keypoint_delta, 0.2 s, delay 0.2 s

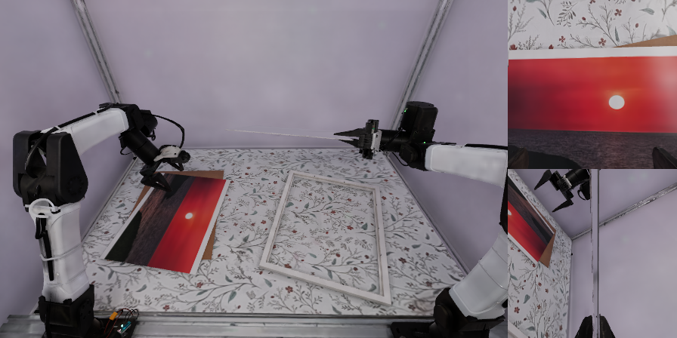R 227 357 573, -95 6 30, 9 -89 45, 3. L -262 507 578, 49 87 -3, -17 7 -98, 89. Camera 650, -1 63 77, 100 2 0

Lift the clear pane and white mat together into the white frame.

R544471494497489494499501496 L500500500500500498501501498
